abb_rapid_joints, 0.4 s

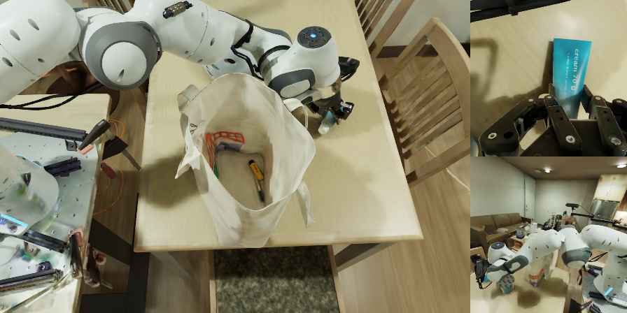R joints 34 77 -24 -57 25 150 132, 798 251 27, 35 -1 -93, 82 -48 32, 38. Camera 491 -294 876, 1 45 -89, 100 -3 0
MoveAbsJ [33.7,77.2,-24.3,-57.5,25.1,149.6,132.1], vmax, fine, tool0;
g_MoveTo 37.7;

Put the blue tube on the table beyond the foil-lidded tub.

MoveAbsJ [34.4,80.3,-25.9,-53.3,23.0,148.8,135.5], vmax, fine, tool0;
g_MoveTo 0.4;
